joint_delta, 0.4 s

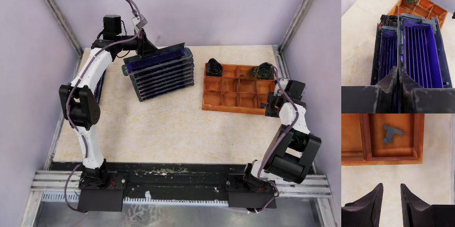R joints -24 78 47 -24 -10 -15, 296 -417 82, 56 -7 -82, -12 -99 0, 26. L joints -10 117 111 -24 60 11, 487 74 275, 27 -93 -26, -90 -34 27, 4. Camera -184 -40 956, 48 6 -88, 3 -100 -6

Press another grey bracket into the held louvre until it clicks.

R500500500500500500501 L502594598515503473496
